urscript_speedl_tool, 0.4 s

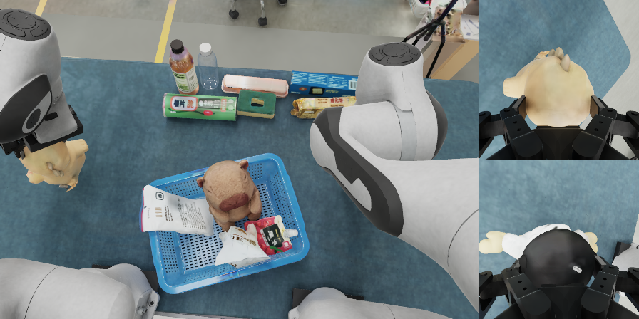R 275 720 218, 17 95 -26, 14 -28 -95, 72. L -415 666 263, -38 91 -17, -70 -41 -59, 73. Camera 906, 0 94 33, 100 0 0

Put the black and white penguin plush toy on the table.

speedl(in_tool([-0.010, -0.016, 0.052, 0.00, 0.00, 0.00]), a=5) # right
rq_move(158) # right
speedl(in_tool([0.012, -0.027, 0.064, -0.01, -0.09, 0.07]), a=5) # left
rq_move(154) # left
